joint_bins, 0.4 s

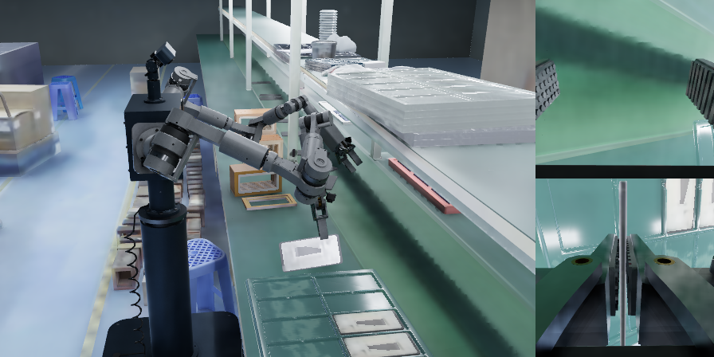R joints -30 66 55 -103 52 139 63, 428 -359 157, 10 -48 -87, -7 -88 47, 4. L joints 24 84 -60 -80 -42 71 -70, 658 92 194, 54 -51 -67, -1 -80 60, 79. Camera 87 -1704 829, 13 93 -34, 99 -13 0

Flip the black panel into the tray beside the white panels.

141 143 71 209 77 102 75 0 127 130 146 166 176 116 109 255
